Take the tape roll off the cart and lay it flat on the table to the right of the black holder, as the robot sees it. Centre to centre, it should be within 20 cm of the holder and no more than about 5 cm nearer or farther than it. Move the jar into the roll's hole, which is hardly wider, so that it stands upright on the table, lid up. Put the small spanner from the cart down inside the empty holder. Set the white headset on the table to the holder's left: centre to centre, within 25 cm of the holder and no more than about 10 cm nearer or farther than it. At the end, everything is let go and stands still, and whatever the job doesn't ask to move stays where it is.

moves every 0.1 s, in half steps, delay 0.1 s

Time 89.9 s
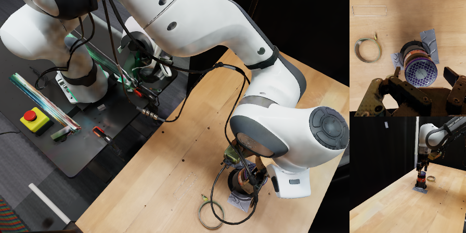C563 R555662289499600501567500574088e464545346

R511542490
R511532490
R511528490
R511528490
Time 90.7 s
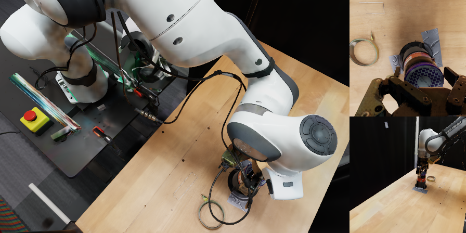C563 R555669289499600501567500574088e466548345

R509518489
R509514489498500499460
R509514489498500499460
R508512491498500499460
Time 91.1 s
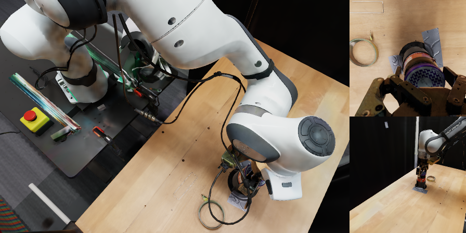C563 R555670289500600501567500574075e466548345

R508508491498500499460
R507508493498500499460
R507508493498500499460
R507508493498500499460
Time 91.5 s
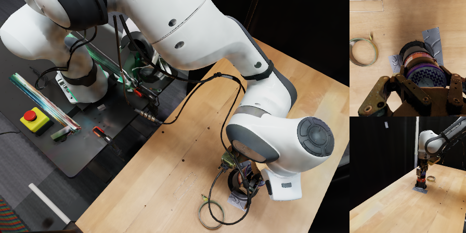C563 R555670288500600501567500574071e466548344

R507508493
R507508493
R507508493
R506508494
R506508494
R507508497
R505508496
R505508496
R505508496
R505508496
R505508496
R505508496
R505508496
R505508496
R505508496
R505508496
R505508496
R505482496
R505458496
R505434496
R504408498
R504390498
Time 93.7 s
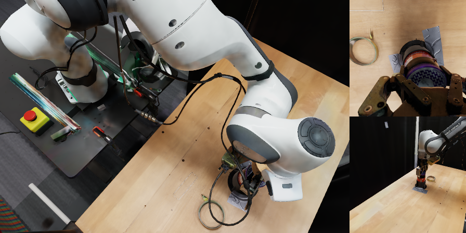C563 R556669288500600501567500574071e466548345

R504374498
R503372499
R498376503
R484388495502498501490
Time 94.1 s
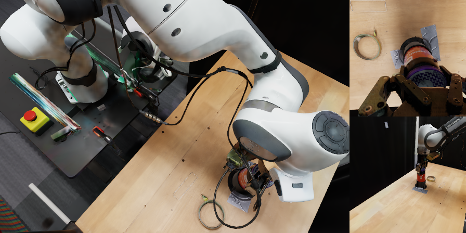C563 R557659286500600500568500574071e465546345

R471398486502498504490
R450422467506498509490
R428440449508498510490
R415454436510498511490
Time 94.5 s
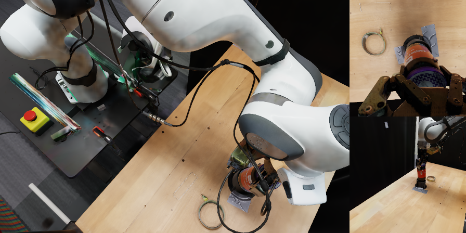C563 R554652282498600500568501574071e463544345

R416466438512498510490
R424474444515498510490
R434480450515498510490
R445494457517498511490
